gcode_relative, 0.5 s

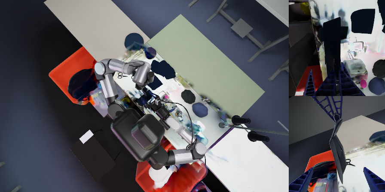R 235 163 325, 1 100 -8, 94 -4 -33, 87. L 261 217 401, 0 0 -100, 100 -1 0, 7. Camera 116 51 1334, 10 11 -99, 74 -67 0

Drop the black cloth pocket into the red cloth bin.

T1 G91 G1 X-1.2 Y1.2 Z0.8 A0.1 B-0.1 C0.2 S47.7
T2 G91 G1 X0.0 Y0.0 Z0.0 A0.0 B0.0 C0.0 S0.0
